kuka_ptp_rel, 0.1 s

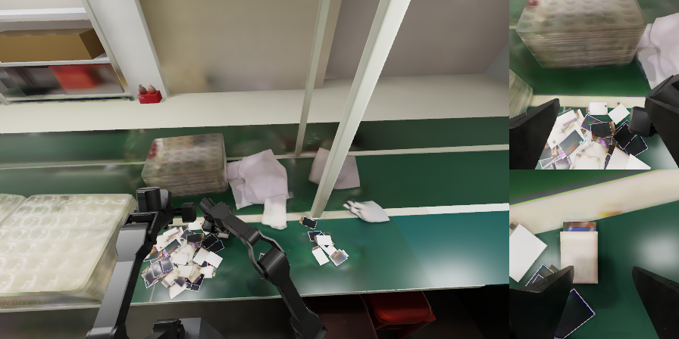R joints 41 128 105 -58 14 54, 377 62 48, 28 -7 -96, -23 -97 1, 58. L joints 1 70 74 -45 -1 1, 352 232 280, 76 4 -65, 3 -100 -2, 86. Camera -62 -54 881, 70 -1 -71, -4 -100 -2

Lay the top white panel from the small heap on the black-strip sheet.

R: PTP_REL {A1 -3.92, A2 -1.46, A3 -2.04, A4 -0.60, A5 -1.55, A6 0.15}
